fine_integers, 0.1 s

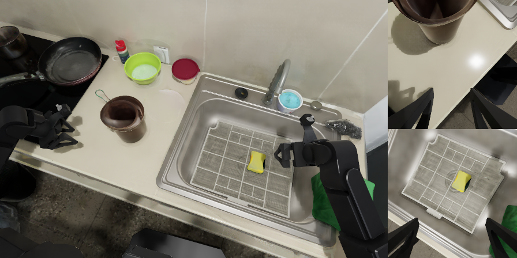R 577 -299 200, 28 30 -91, 39 -90 -18, 90. L 477 391 171, 27 -41 -87, -76 -65 7, 49. Base. Camera 250 -79 860, 45 11 -88, 25 -97 0
57704,-29945,20038,-28001,-5250,-4876,8969,47727,39056,17078,25571,-11479,6167,4895,0,0,0

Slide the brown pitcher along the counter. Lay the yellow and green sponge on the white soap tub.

57695,-29940,20047,-27997,-5252,-4872,9034,47723,39049,17085,25559,-11480,6184,4960,926,406,26
